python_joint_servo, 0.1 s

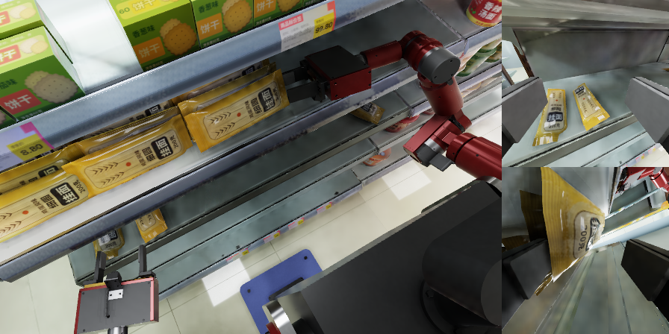R joints 151 -85 58 94 76 -60 9, 436 -78 665, 21 97 -14, -85 25 45, 70. L joints 107 26 -48 -115 95 39 -134, 329 398 482, 94 -33 -10, -33 -94 -4, 78. Camera 103 194 1173, 37 -20 -91, -48 -88 0
right.servo_j([2.634, -1.489, 1.005, 1.639, 1.331, -1.052, 0.162])
right.gripper.move(0.070)
left.servo_j([1.875, 0.462, -0.840, -2.014, 1.650, 0.689, -2.341])
left.gripper.move(0.078)

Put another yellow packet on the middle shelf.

right.servo_j([2.633, -1.505, 0.994, 1.641, 1.310, -1.045, 0.177])
